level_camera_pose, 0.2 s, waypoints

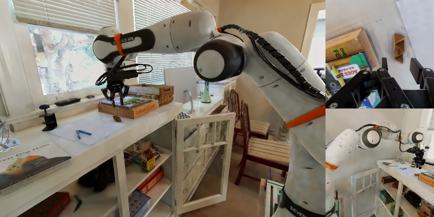R -234 202 778, -3 99 13, -79 6 -61, 39. Camera 294, -1 29 96, 100 2 0
R441551444497599513421506439039

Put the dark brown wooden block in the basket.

R439551444499599515419508442040
